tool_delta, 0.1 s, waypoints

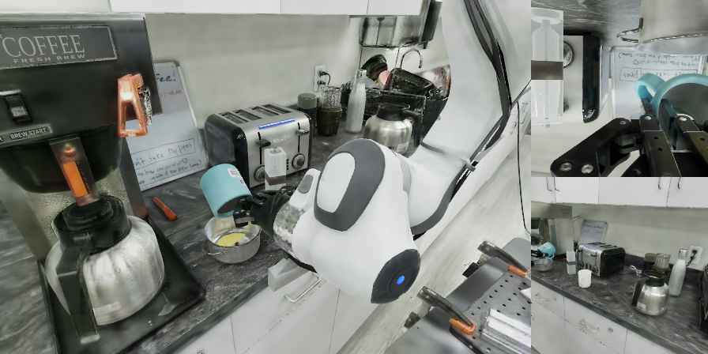R -44 314 472, -51 26 82, -85 3 -53, 13. Camera 428, -1 49 87, 100 2 0

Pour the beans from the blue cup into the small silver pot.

R504503502501500499487
